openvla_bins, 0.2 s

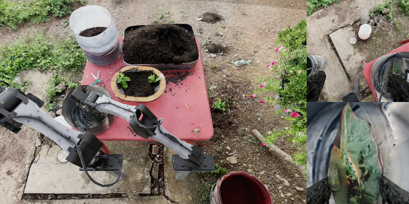R -336 58 1012, -31 24 92, 58 -72 39, 66. L -498 50 714, -43 20 88, 48 -77 41, 94. Camera 962, -1 -47 -88

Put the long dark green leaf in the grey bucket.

128 128 128 128 128 128 167 128 128 128 128 128 128 255
